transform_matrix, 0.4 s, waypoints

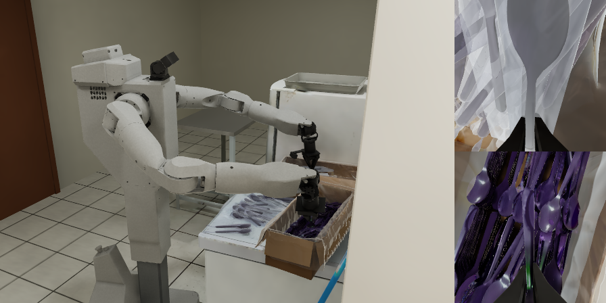R 761 -293 168, 10 41 -90, 99 -9 7, 6. L 775 327 127, 15 5 -99, -35 94 0, 8. Base. Head 6 55. Camera 685 -1646 917, -17 92 -34, 98 18 0
right matrix: 0.051 0.994 0.102 0.761 0.906 -0.089 0.414 -0.293 0.421 0.071 -0.904 0.168; gripper: 0.006
left matrix: -0.926 -0.347 0.150 0.775 -0.343 0.938 0.051 0.327 -0.158 -0.005 -0.987 0.127; gripper: 0.008
base: 0.000 0.000 0.000
head: 0.100 0.957

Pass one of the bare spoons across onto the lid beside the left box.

right matrix: 0.064 0.992 0.112 0.761 0.903 -0.105 0.417 -0.294 0.425 0.074 -0.902 0.179; gripper: 0.001
left matrix: -0.926 -0.347 0.148 0.776 -0.343 0.938 0.053 0.327 -0.157 -0.002 -0.988 0.123; gripper: 0.001
base: 0.000 0.000 -0.001
head: 0.100 0.959
